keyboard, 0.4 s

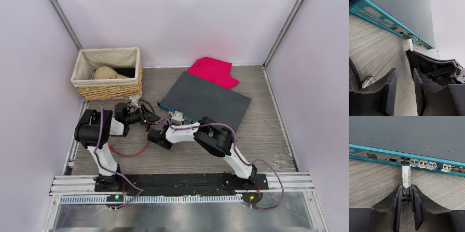R 9 918 475, 39 32 86, 92 -9 -38, 13. L -116 884 500, 87 21 44, 35 -89 -28, 25. Camera 951, -2 87 50, 100 3 0

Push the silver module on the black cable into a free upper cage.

R> r1 x13
